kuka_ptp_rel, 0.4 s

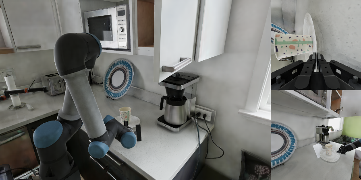R joints -242 -69 145 -128 -30 -42, 424 -61 38, 62 68 -40, -27 -30 -92, 3. Camera -190 -679 636, 71 61 -35, 64 -76 -3

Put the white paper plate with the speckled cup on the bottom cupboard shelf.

PTP_REL {A1 -1.01, A2 -0.23, A3 -1.28, A4 8.70, A5 1.98, A6 -6.75}
GRIP(0.0)
